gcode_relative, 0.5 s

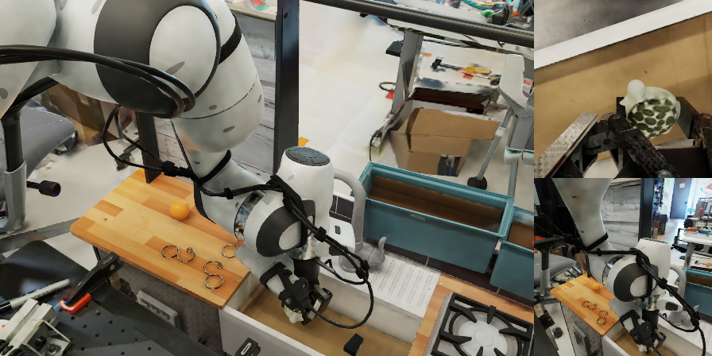R 561 -61 82, -10 -5 -99, 20 98 -7, 51. Camera 80 -349 882, 61 45 -65, 60 -80 0

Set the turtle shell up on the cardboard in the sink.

G91 G1 X-1.5 Y-0.8 Z-18.1 A0.0 B0.4 C-0.2 S10.4
